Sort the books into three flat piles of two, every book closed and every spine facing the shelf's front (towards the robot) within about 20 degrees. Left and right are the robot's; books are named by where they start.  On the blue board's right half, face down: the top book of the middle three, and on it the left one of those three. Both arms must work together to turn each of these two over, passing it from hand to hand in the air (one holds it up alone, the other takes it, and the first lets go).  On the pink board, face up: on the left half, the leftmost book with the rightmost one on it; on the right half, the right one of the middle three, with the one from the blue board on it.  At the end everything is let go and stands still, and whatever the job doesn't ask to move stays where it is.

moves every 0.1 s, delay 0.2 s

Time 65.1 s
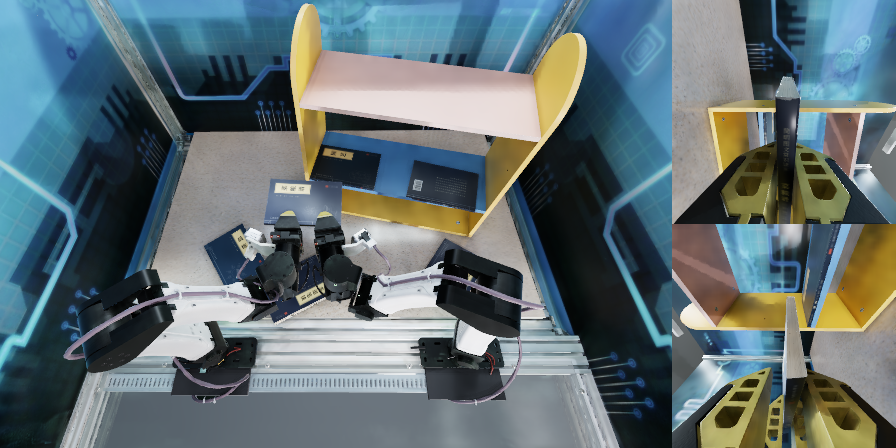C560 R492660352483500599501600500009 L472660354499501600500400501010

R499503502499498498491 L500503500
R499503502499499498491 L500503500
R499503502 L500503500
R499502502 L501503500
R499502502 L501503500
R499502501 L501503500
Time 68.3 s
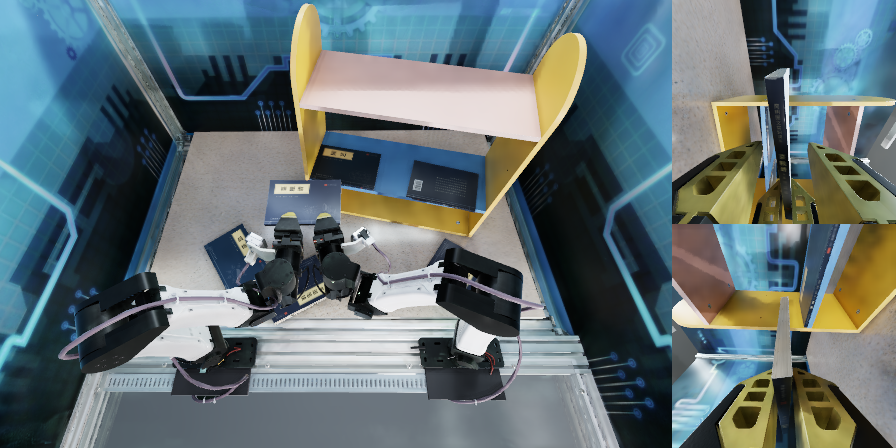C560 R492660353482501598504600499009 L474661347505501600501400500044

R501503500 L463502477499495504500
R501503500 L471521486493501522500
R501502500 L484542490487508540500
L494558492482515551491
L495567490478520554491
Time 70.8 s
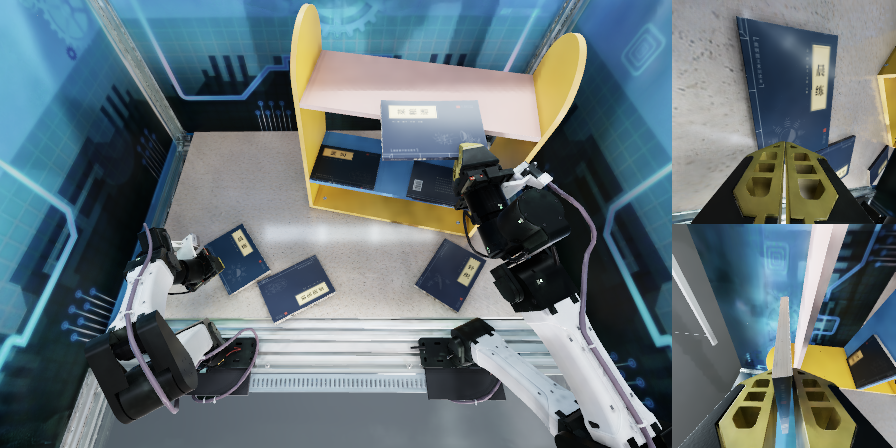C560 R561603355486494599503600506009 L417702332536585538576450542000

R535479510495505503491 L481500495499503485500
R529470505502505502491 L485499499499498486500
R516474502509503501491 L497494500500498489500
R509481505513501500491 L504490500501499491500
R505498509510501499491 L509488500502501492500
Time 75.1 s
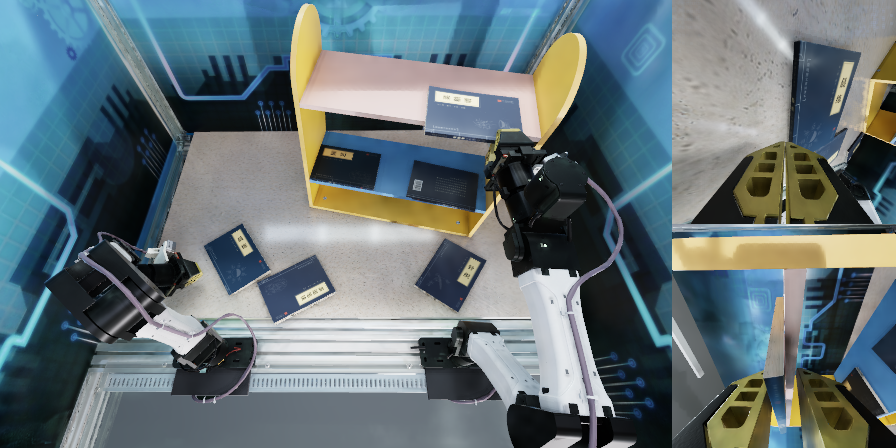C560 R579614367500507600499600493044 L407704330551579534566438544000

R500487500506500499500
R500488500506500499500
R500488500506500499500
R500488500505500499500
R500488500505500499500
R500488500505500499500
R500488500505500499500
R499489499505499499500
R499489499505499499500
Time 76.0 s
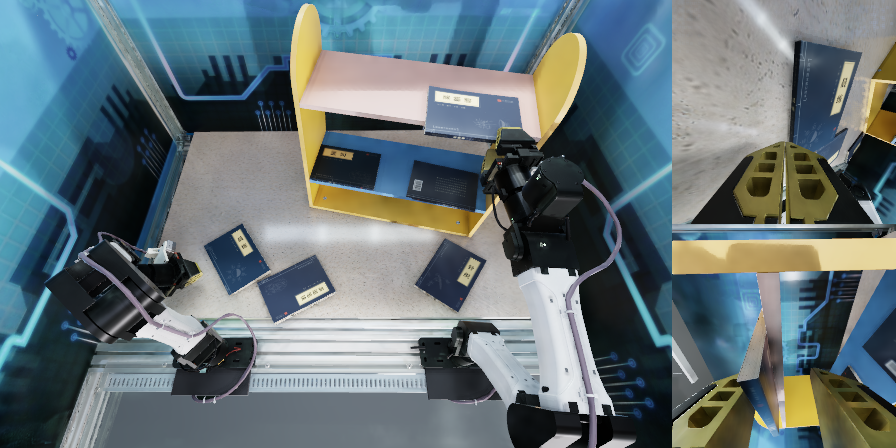C560 R579614367500506600499600494045 L407704330551579534566439544000

R499491499504499499500
R498494498
R498496498
R498498498
R498499498
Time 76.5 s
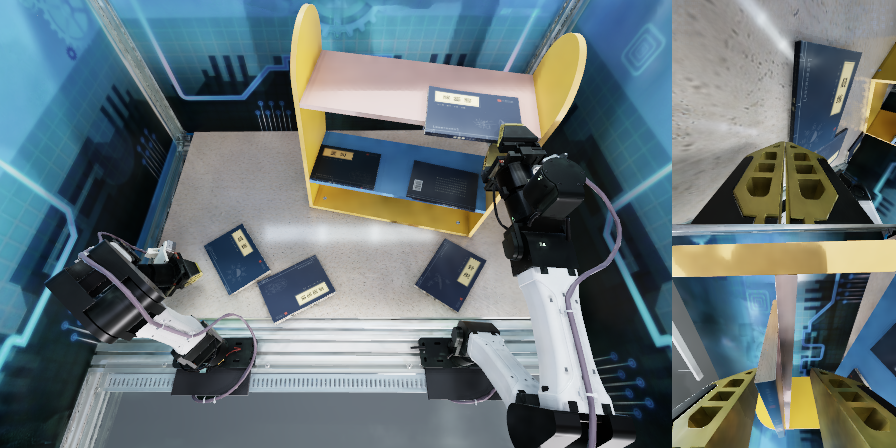C560 R580611367501502600499600498045 L407704330551579534566439544000

R498499498
R499499499
hold
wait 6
R499505491497501500500
R499510482494502501500
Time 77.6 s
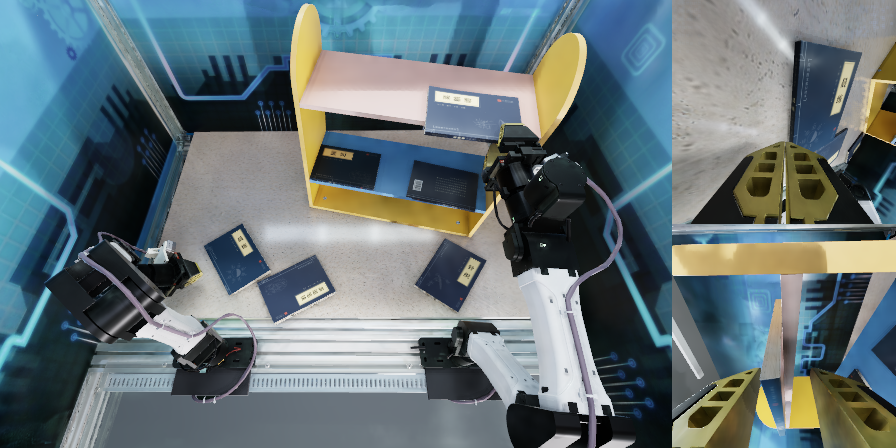C560 R580611367500502600500600498045 L407704330551579534566439544000

R497511474494502501500
R497513472493502501500
R495511474495501501500
R493506477497500501500
R484509490491501502500
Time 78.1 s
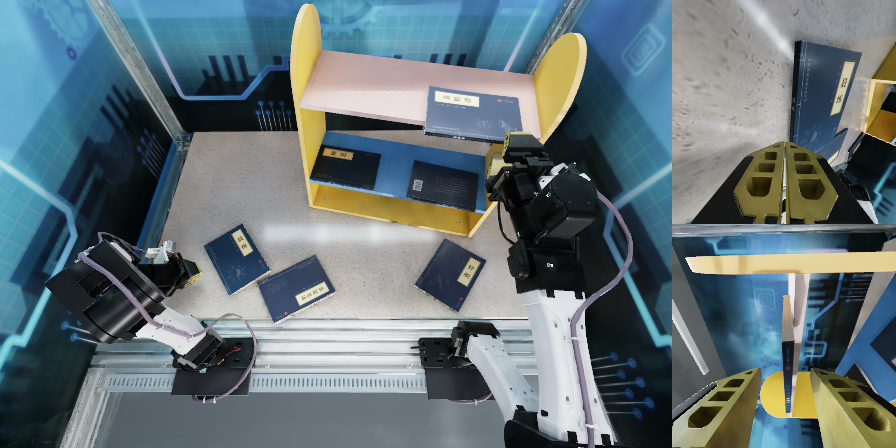C560 R578608357499499600500600501045 L407704330551579534566439544000

R475512502485502503500
R470512509481503503500
R475512514479507504500
R492513509483510503460
R504512504488511502460
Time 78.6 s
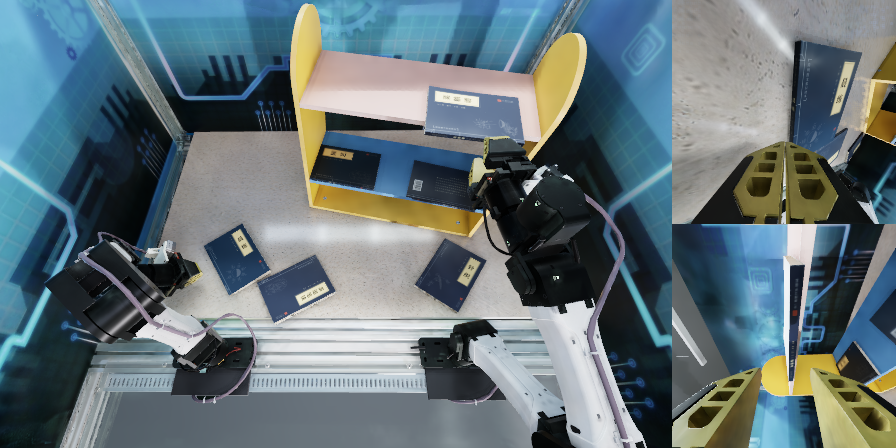C560 R564607356491508599499600492045 L407704330551579534566439544000

R512512500492510501474
R512505497495508501500
R509502497496506501500
R507501497497505501500
R505500498498504501500
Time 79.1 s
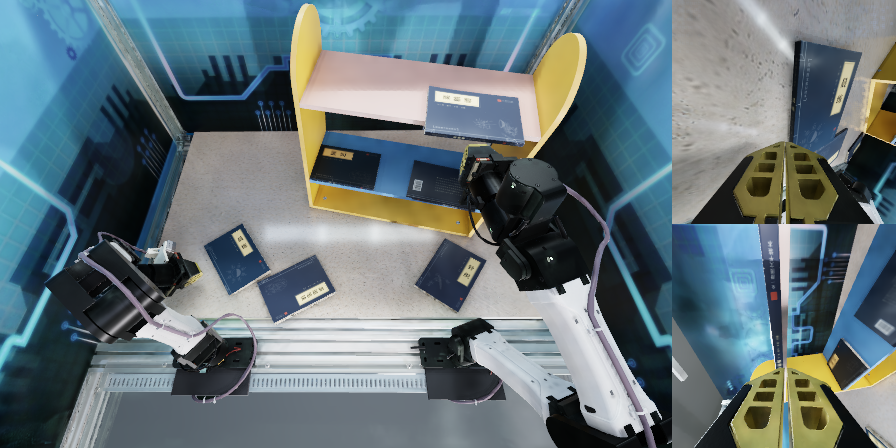C560 R563610358497517599498599483000 L407704330551579534566439544000

R502502500498502500500
R500502500
R498501501
R498501501
R498501501
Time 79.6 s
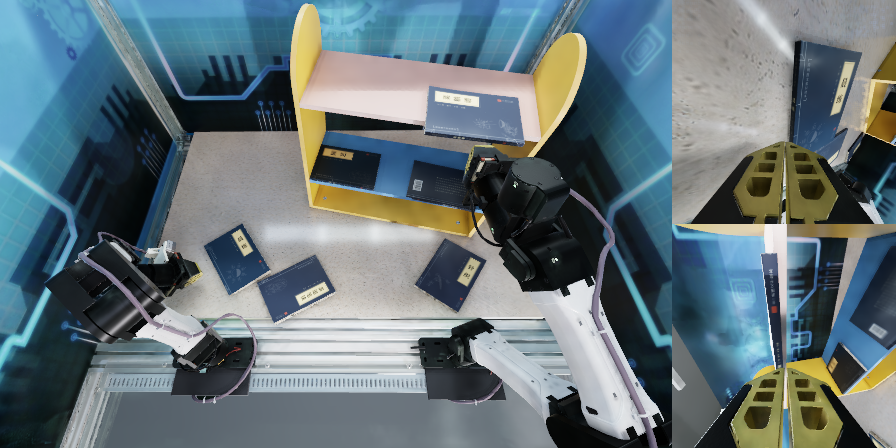C560 R565610357501519598496598481000 L407704330551579534566439544000

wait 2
R497497504
R494495508502498500500
R495494512502497501500
R496493513503497501500
R497490515504497501500
R499488516505497501500
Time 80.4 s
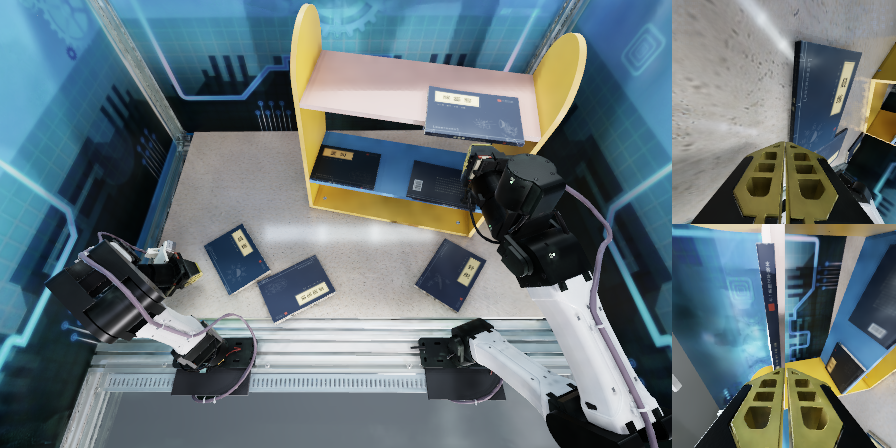C560 R564612359500521598497598479000 L407704330551579534566439544000

R501486516506498501500
R502484516506498501500
R501485517506497501500
R502485517506497500500
R502486516506498500500
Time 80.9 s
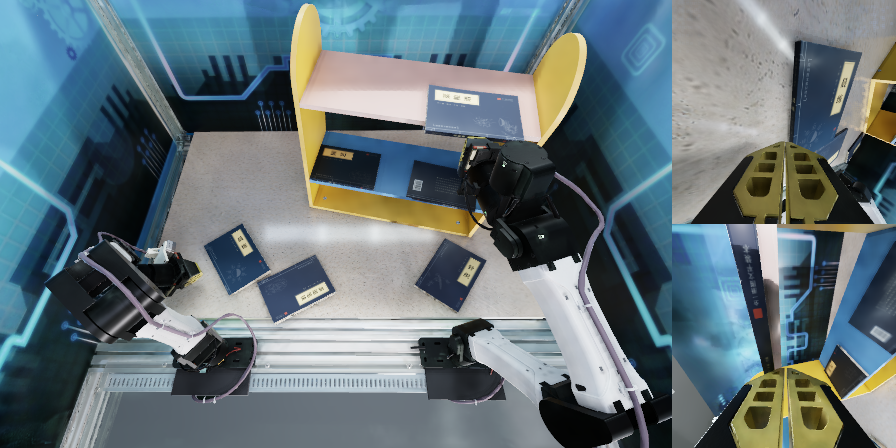C560 R565613365501523597496597477000 L407704330551579534566439544000

R502486516506498500500
R502486511506498500500
R502487507506499499500
R500486504506498499500
R500486503506498499500
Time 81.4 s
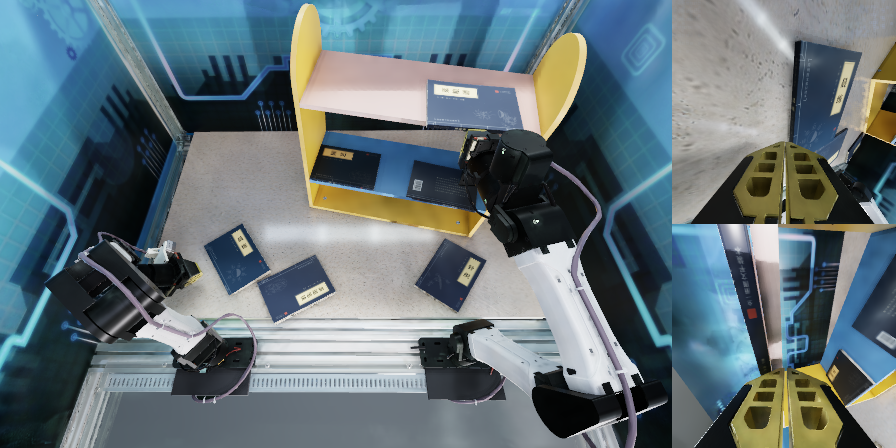C560 R567614370501524597496597476000 L407704330551579534566439544000

R499486503506498500500
R500486503506498500500
R500486503506498500500
R500486503506499500500
R499487503505499499500
R499489502504499500500
R499493501503499500500
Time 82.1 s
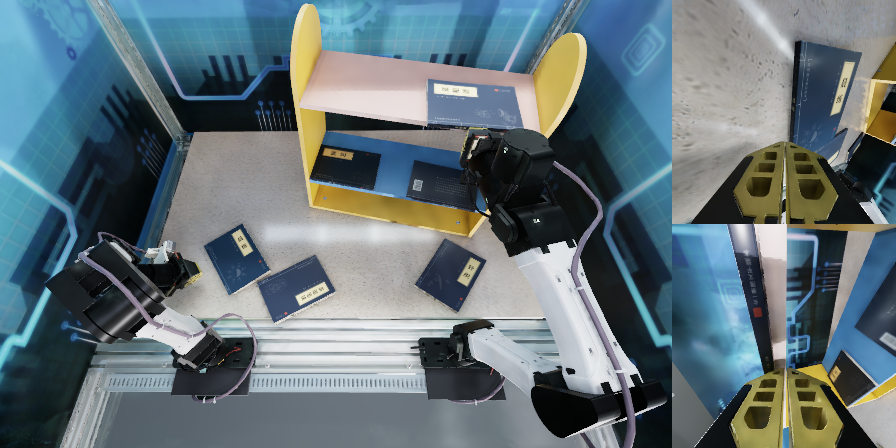C560 R567612370501522598496598478000 L407704330551579534566439544000

R500497500
hold
R500504499
R500504499
R500504499
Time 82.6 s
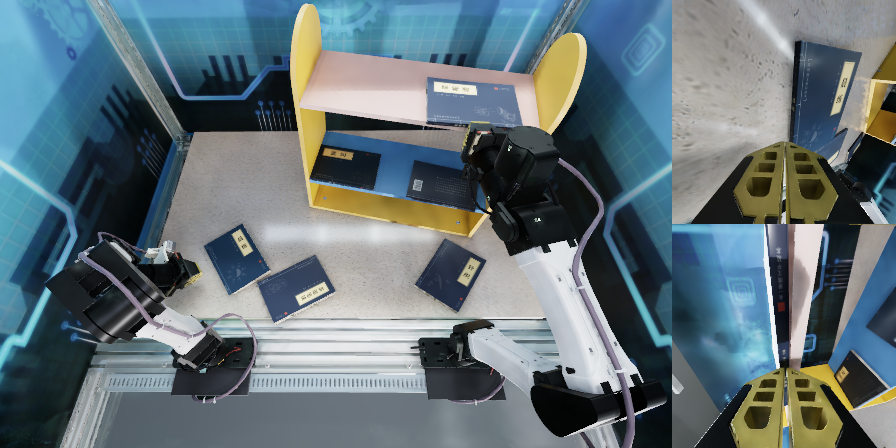C560 R566609371500518598496598482000 L407704330551579534566439544000

R500504499
R500504499
R500504499
R500504499
R500504500
R498504491 L500500501
R496504482 L500500501
R495504475 L499500501
R496506471
R483531479486496494500
R469557488475491489500
R450575495467483484500
R439578496466479481500
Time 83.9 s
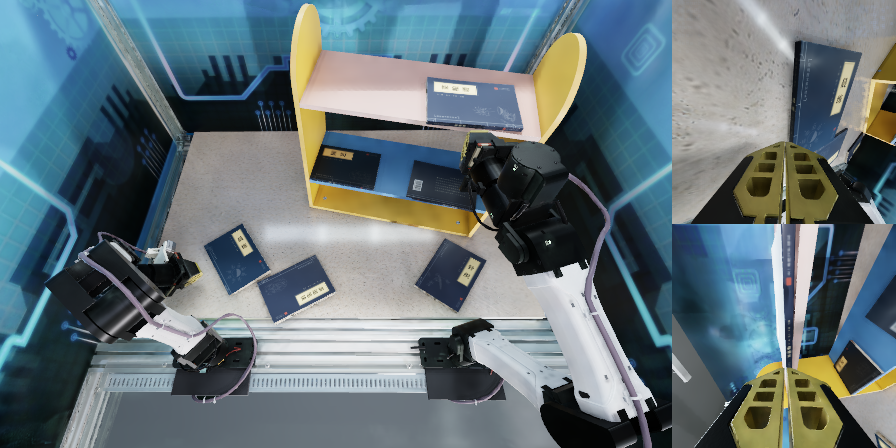C560 R559610362492520598499598480000 L407704330551579534566439544000

R433572495469476480500
R430564494472474481500
R431557491476474482500
R430554491478473483500
R429557490478472483500
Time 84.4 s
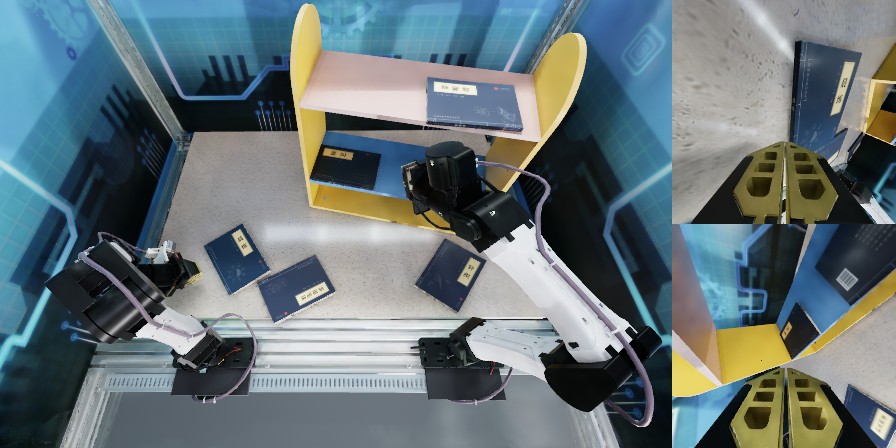C560 R531637362473558577531581450000 L407704330551579534566439544000

R429559489479472483500
R429558488481471484500
R429559486482471485500
R430559485483470486500
R432560484484470487500
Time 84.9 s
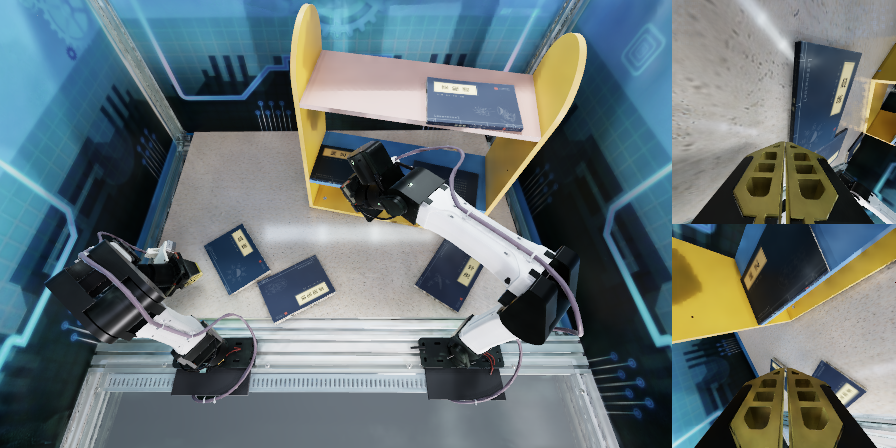C560 R501659362463579549563560451000 L407704330551579534566439544000

R433562482486470488500
R434564481487470490500
R434565480488471493500
R434565481489471495500
R438563482491474497500
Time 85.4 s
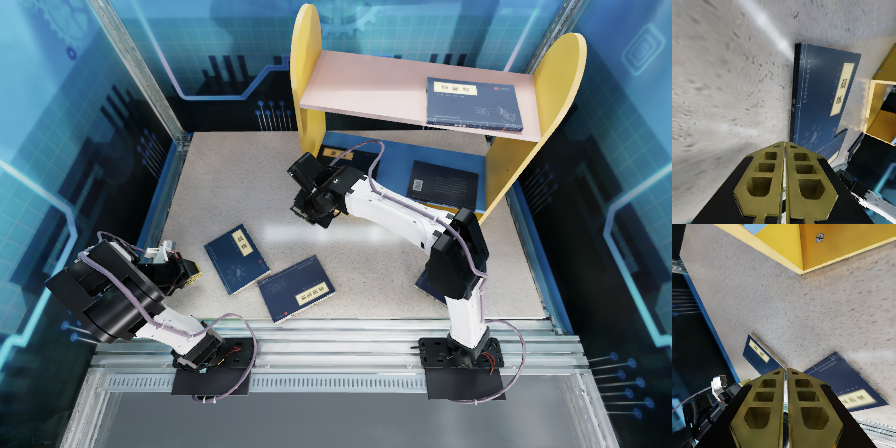C560 R471681360458588524583548470000 L406704330551579534566439544000

R442561483493476499500
R461552484494484497500
R475543487495490496500
R491529488495495495500
R499520489495497495500
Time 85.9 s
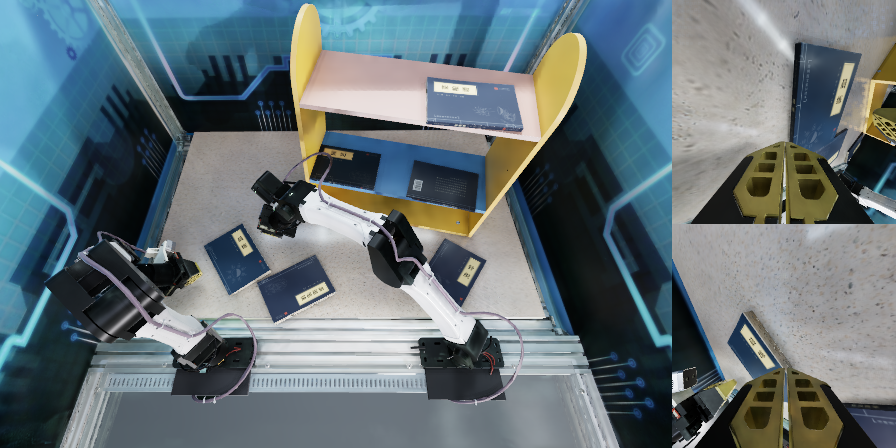C560 R448700359452587509587549490000 L406704330551579534566439544000

R504516488495498495500
R505517488495498494500
R506518488495499494500
R506518488495499494500
R505517489495499495500
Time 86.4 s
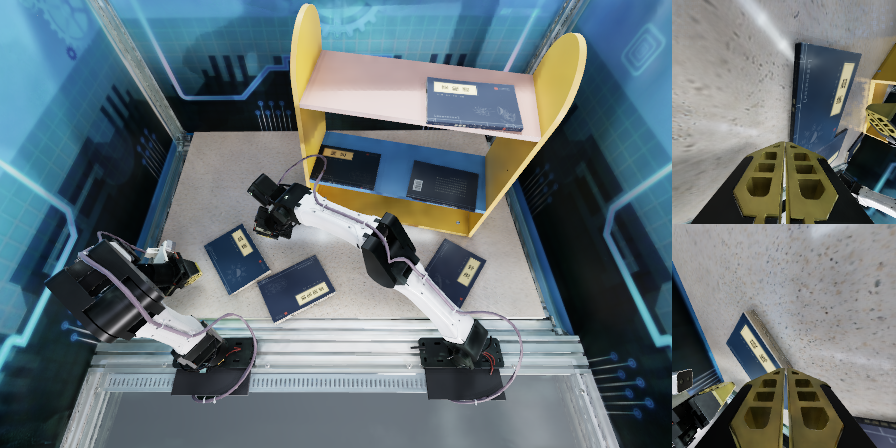C560 R447701359451587509587549491000 L406704330551579534566439544000

R504515491496499496500
R503509494497499497500
R502502498
hold
R499497502
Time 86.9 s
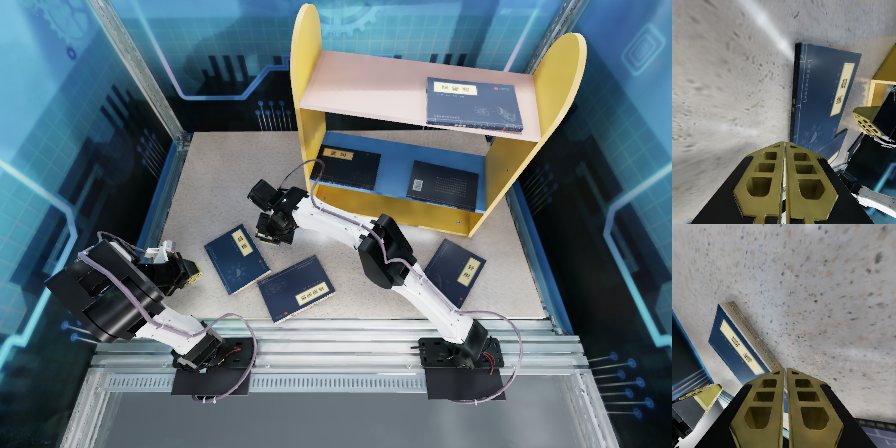C560 R448706356456590504589544490000 L406704330551579534566439544000

R499498502
R499498502
hold
hold
hold
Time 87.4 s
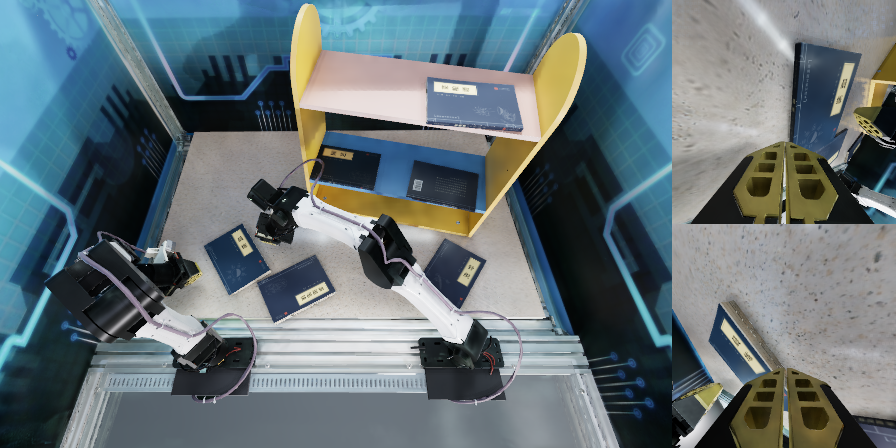C560 R448705356455589504589545490000 L406704330551579534566439544000

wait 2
R494507502 L506506502
R489512502 L510511504
R487515502 L512514504
R490516498 L514516502
R492513496 L512515502499498498500
R493509496499500499500 L511513503499497498500
R495506497 L509510502500498498500
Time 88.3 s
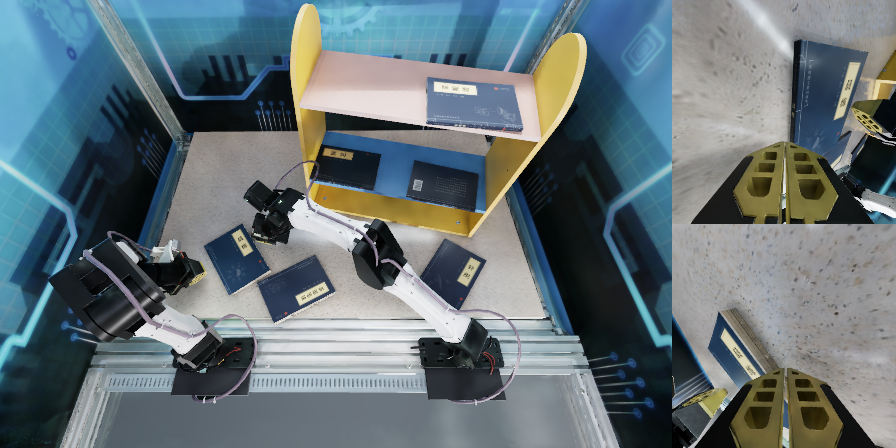C560 R443709358455589505589546491000 L409708332550580534567440543000

R497506498 L509509501
R498507497 L508509501
R497508497 L510510500
R497509497 L511510501
R498507497 L510508500
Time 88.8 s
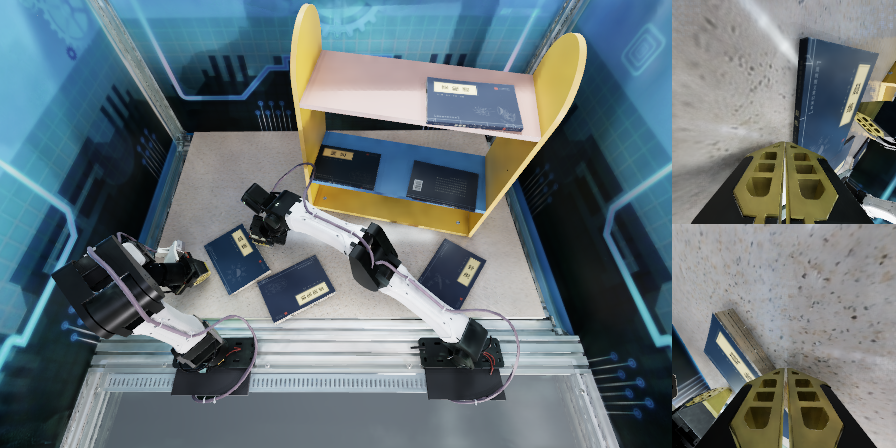C560 R441711358455589505589546491000 L410711333549580534567440544000

R499505497 L508505499
R500505496 L507503499
R500505496 L507503498
R500505496 L507503498
R500505496 L507503497
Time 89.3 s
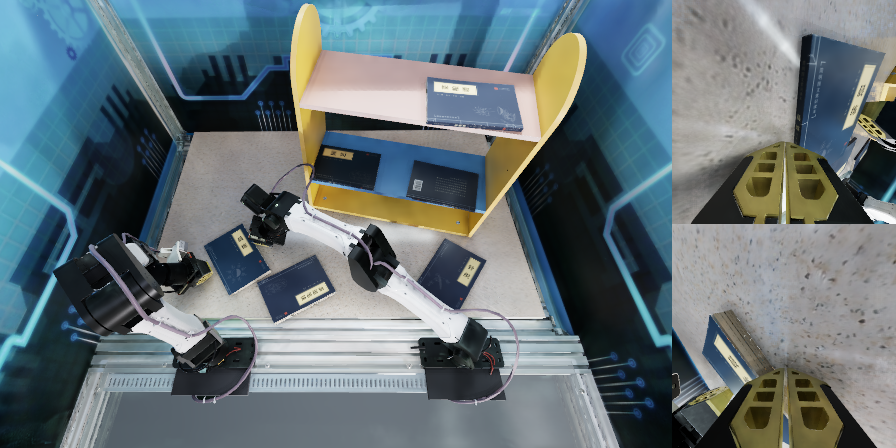C560 R441712358454589505588546492000 L410712334549580534567440544000

R500505496 L507503497
R500505496 L505503496
R500505496 L503503496
R500505497 L502503496
R501505498 L501503496
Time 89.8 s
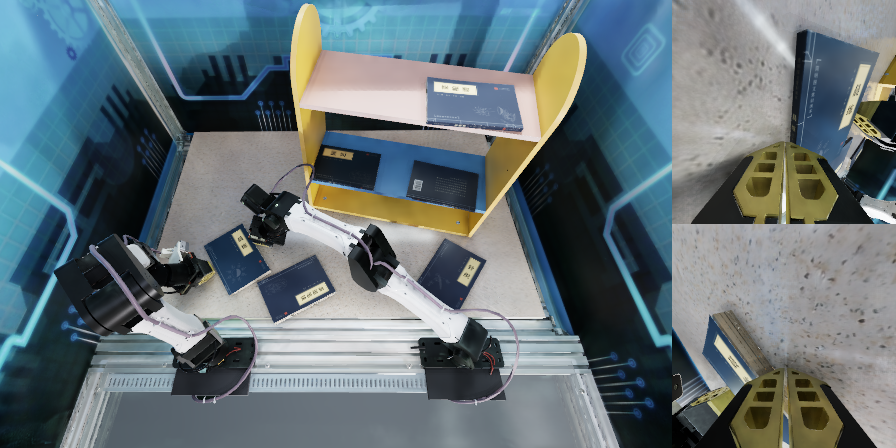C560 R441712358454589505588546491000 L412712334551578537564437544000

R502504500 L500503496497500501500
R503505500 L500503496497500501500
R502505500 L500503496497500501500
R502504500 L500503496
R502504500 L500503496
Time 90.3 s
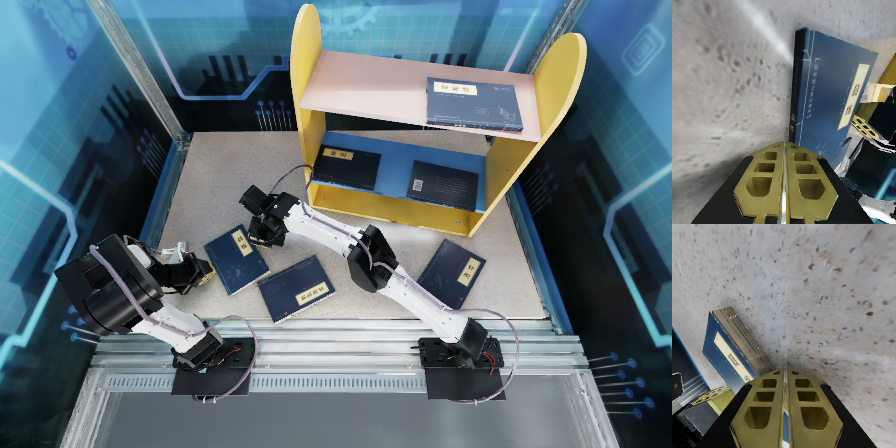C560 R440712357454589504588546491000 L412712334551578537564437544000

R502504500 L500503496
R502504500 L500503496
R502504499 L500503496
R502504500 L500503496
R502504500 L500503496
R499501498499499501500 L500503496
R494497497498498503500 L500503496
R492497495497498505500 L501501499499500500500
R490497493496497506500 L502500501501500499500
R489497491495496507500 L503498501501500498500
R487497489495495508500 L505497502502500497500
R487497489495495508500 L507496503503500495500
R488498490496496507500 L508494503503500494500
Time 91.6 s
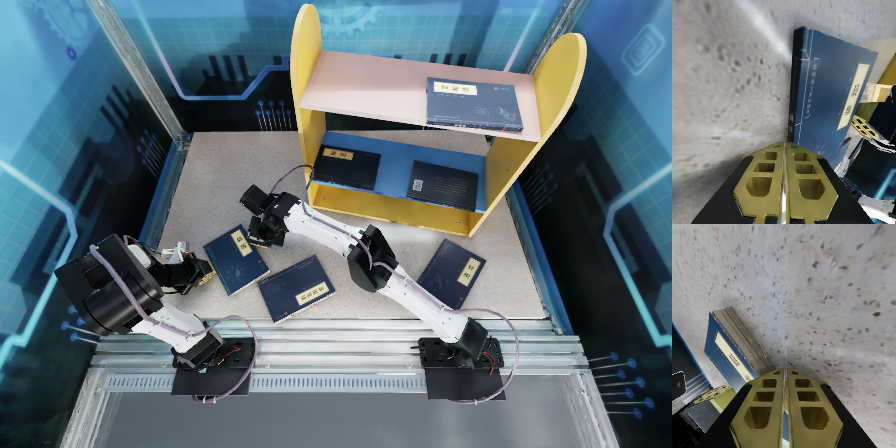C560 R440712357452588502587548490000 L412712334551577537564437544000

R488498490498496506500 L508494503503500494500
R488498490498496506500 L508494503503500494500
R488498490498496505500 L508494503503500494500
R488498490498496505500 L508494503503500494500
R488497490499496505500 L508494503503500494500
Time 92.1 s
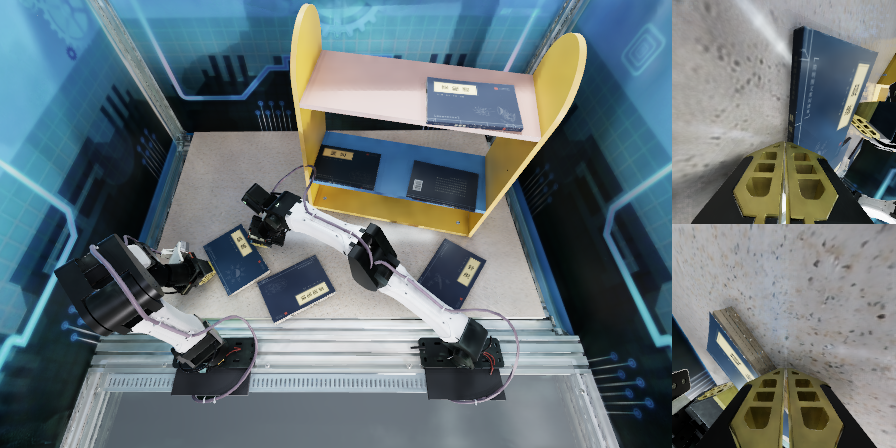C560 R440712357451587500586549490000 L412712334551577537564437544000

R488497490499496505500 L508495503503500494500
R488498490498496505500 L508495503503500495500
R488498490498496505500 L508495503503500495500
R488498490498496505500 L508495503503500495500
R488498490499496505500 L507495503503500495500
R488497490499496505500 L507495503503500495500
R488498490498496505500 L508495503503500495500
R488498490498496505500 L507495503503500495500
R488498490498496505500 L512489503501500492500
R488498490499496505500 L517484503500500490500
R488497490499496505500 L517481504501500490500
R488498490498496505500 L518479505502501490500
R487498489499496505500 L516475505503500490500
R487497488499496505500 L515472506503500490500
R487498488499496505500 L514469508505500490500
R487498488499496505500 L514467509506500490500
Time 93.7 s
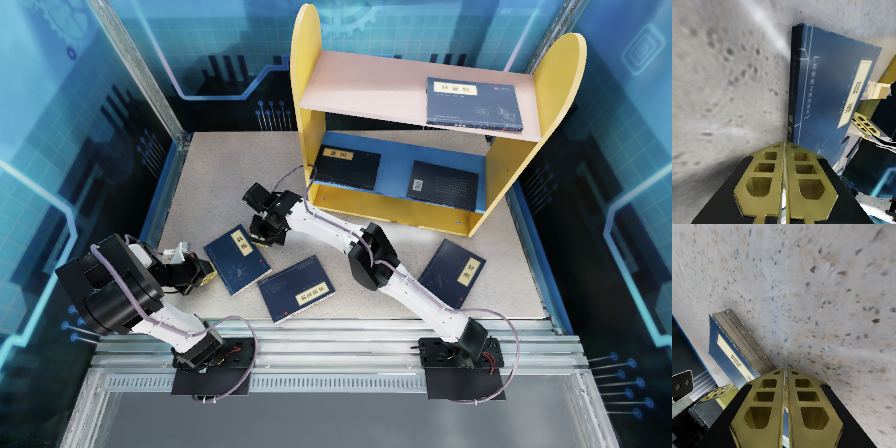C560 R440712358450587500586549490000 L414711334553577535562437546000

R487498488499496505500 L514466510507499490500
R487498488499496505500 L514465511508498489500
R487498488499496505500 L513465512509498489500
R487498488499496505500 L513465513509497488500
R487498488499496505500 L513465514510497488500
